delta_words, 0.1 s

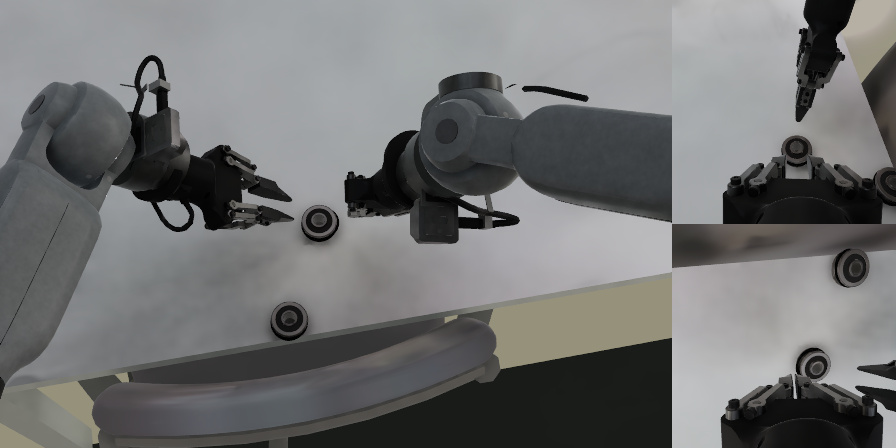R 20 1040 435, -33 93 16, -94 -31 -10, 6. L -59 1016 431, 67 74 7, 11 0 -99, 25. Camera 1083, 0 93 38, 100 0 0

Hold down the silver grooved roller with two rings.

R left 3 down 3 away 3 tipaway 0 open 1 L right 5 down 6 away 1 tipaway 0 open 1
